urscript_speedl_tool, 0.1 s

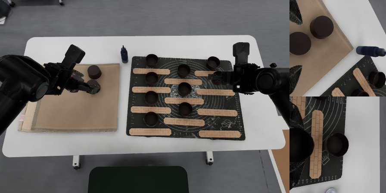R 357 802 428, -2 87 50, 100 1 3, 62. L -212 778 383, 31 86 40, 79 0 -61, 79. Camera 854, 2 93 38, 100 -2 0

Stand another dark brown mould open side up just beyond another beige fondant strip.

speedl(in_tool([-0.002, 0.011, 0.016, -0.01, 0.03, 0.01]), a=5) # right
rq_move(117) # right
speedl(in_tool([-0.007, -0.003, 0.023, 0.00, 0.00, 0.00]), a=5) # left
rq_move(37) # left
